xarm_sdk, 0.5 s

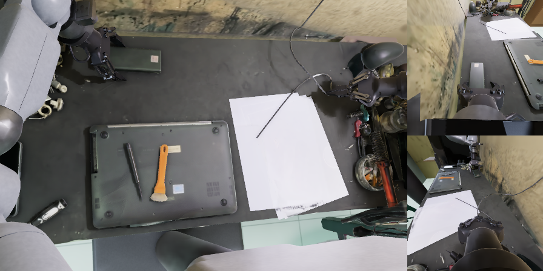R 411 -381 64, 14 70 -70, 98 -20 0, 3. L 517 159 10, -5 -56 -83, -100 6 2, 88. Camera 154 201 846, 19 -26 -95, -10 -96 25
right.set_servo_cartesian([411.1, -380.9, 64.1, -179.6, -45.3, 78.3])
right.set_gripper_position(28)
left.set_servo_cartesian([516.8, 159.3, 9.8, 178.6, -34.3, -92.5])
left.set_gripper_position(837)

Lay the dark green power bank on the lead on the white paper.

right.set_servo_cartesian([410.9, -380.9, 64.2, -179.6, -45.3, 78.2])
right.set_gripper_position(0)
left.set_servo_cartesian([518.5, 157.7, 6.0, 178.5, -34.6, -92.3])
left.set_gripper_position(422)
